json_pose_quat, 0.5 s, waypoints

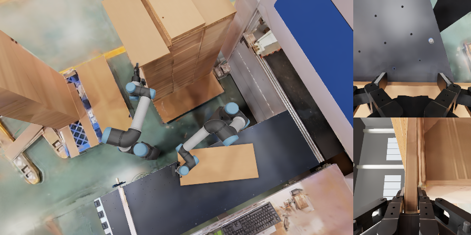R -637 -175 413, -88 47 0, 0 0 -100, 18. L 299 -227 20, -5 -16 -99, -95 32 -1, 85. Camera 196 -194 1941, -18 8 -98, 42 91 0
{"right": {"position": [-0.637, -0.175, 0.413], "rotation": [0.606, -0.607, -0.363, 0.364], "gripper": 0.018}, "left": {"position": [0.299, -0.227, 0.020], "rotation": [0.069, 0.579, -0.811, 0.052], "gripper": 0.085}}

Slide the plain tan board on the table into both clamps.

{"right": {"position": [-0.602, -0.168, 0.413], "rotation": [0.610, -0.608, -0.360, 0.358], "gripper": 0.000}, "left": {"position": [0.320, -0.195, 0.017], "rotation": [0.055, 0.588, -0.806, 0.041]}}
